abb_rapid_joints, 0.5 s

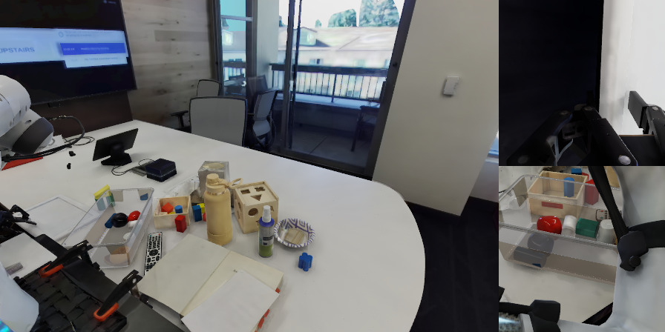R joints 41 84 46 -87 -113 105 -131, 244 603 8, 64 -1 -77, 77 -2 64, 40. Camera -10 -539 653, 78 45 -44, 49 -87 -1
MoveAbsJ [40.8,84.2,46.3,-87.0,-113.1,105.3,-131.2], vmax, fine, tool0;
g_MoveTo 40.1;

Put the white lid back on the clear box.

MoveAbsJ [40.9,83.9,46.1,-87.2,-112.8,105.4,-131.1], vmax, fine, tool0;
g_MoveTo 0.4;
